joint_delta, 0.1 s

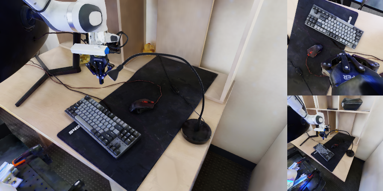R joints 7 20 4 -117 -7 126 -5, 534 80 119, -18 -12 -98, -33 94 -5, 0. Camera 88 -464 609, 62 44 -65, 58 -82 0

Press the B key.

R531550485578485392602501
